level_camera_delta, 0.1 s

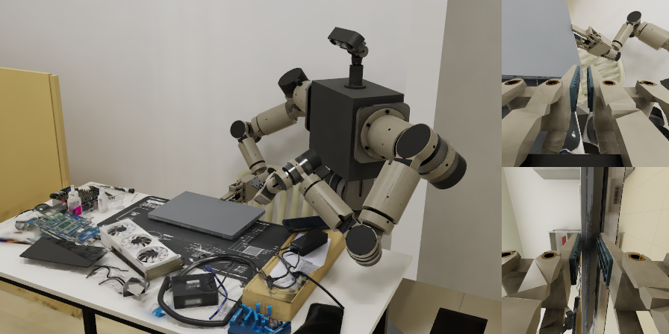R -90 810 1870, -55 0 -83, 0 100 0, 17. L 30 697 1662, -17 49 86, 54 -68 49, 8. Camera 831, 0 34 94, 100 0 0

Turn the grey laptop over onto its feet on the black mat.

R495500488500500500488 L503511507498501505499
